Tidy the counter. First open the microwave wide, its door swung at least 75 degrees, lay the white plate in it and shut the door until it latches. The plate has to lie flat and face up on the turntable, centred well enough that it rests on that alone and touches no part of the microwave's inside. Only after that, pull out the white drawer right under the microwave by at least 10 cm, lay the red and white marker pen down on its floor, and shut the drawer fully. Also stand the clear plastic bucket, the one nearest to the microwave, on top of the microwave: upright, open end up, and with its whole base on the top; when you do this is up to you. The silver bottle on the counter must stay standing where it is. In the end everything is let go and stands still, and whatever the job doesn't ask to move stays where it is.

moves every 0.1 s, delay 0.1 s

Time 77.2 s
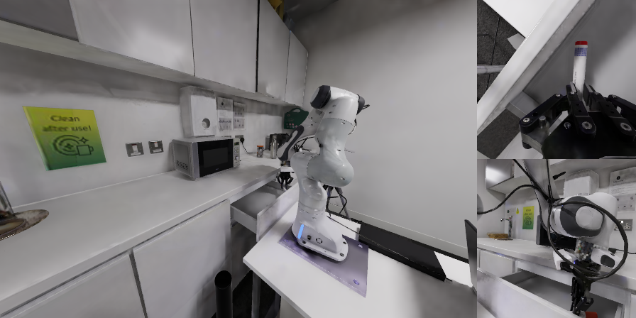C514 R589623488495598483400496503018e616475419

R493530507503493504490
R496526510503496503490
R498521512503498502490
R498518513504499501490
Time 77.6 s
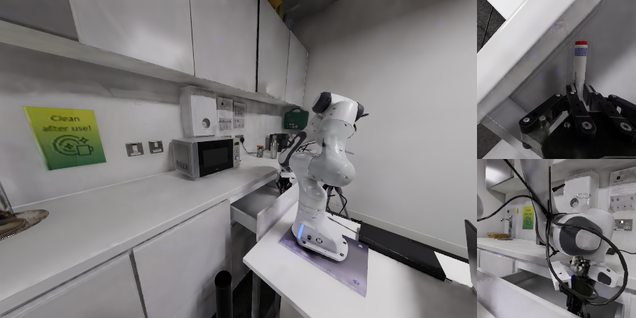C514 R588631487493598482400493497018e621480425

R498512513504500501490
R497508512504500501490
R498504512504501500490
R498502512504501500490
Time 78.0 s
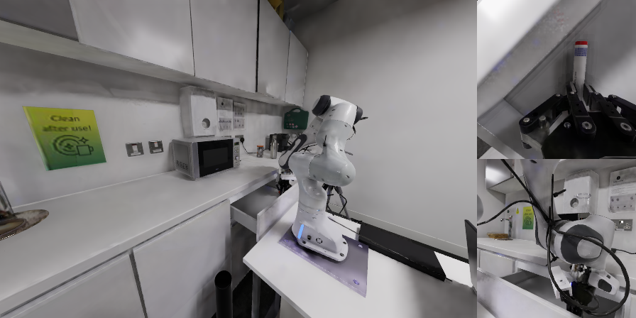C514 R588634487493598482400492496018e623483427

R499501511504501500490
R499501511503501500490
R499501509
R499502506
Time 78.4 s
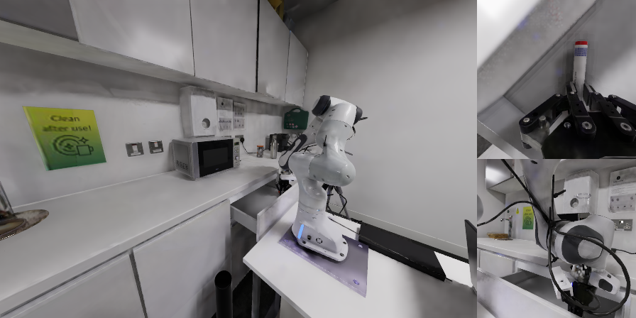C514 R588634489493599484400492497018e623483427

R499501503
hold
hold
hold
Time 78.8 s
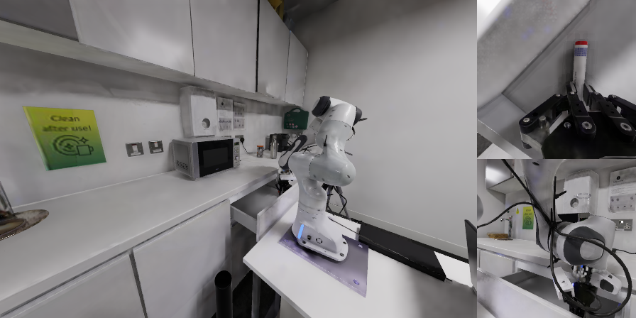C514 R587635490492599485400492497018e623484428

hold
R500500500500500500514
R500500500500500500513
R500500500500500500513
